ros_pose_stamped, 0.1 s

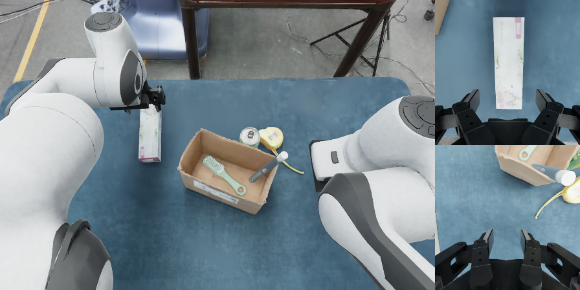R 431 -264 242, 0 1 -100, 100 6 0, 38. L 673 205 132, -1 0 -100, -10 100 0, 76. Camera 257 -17 873, 39 0 -92, 3 -100 1
right_pose: {position: {x: 0.4311, y: -0.2642, z: 0.2424}, orientation: {x: -0.686, y: -0.727, z: -0.004, w: 0.002}}
right_gripper: {position: 0.0385}
left_pose: {position: {x: 0.6732, y: 0.2051, z: 0.1315}, orientation: {x: 0.049, y: -0.999, z: 0.002, w: 0.003}}
left_gripper: {position: 0.0764}

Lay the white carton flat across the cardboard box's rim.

right_pose: {position: {x: 0.4295, y: -0.2658, z: 0.2434}, orientation: {x: -0.687, y: -0.727, z: 0.000, w: 0.004}}
right_gripper: {position: 0.0383}
left_pose: {position: {x: 0.6702, y: 0.2048, z: 0.1318}, orientation: {x: 0.050, y: -0.999, z: 0.002, w: 0.003}}
left_gripper: {position: 0.0767}
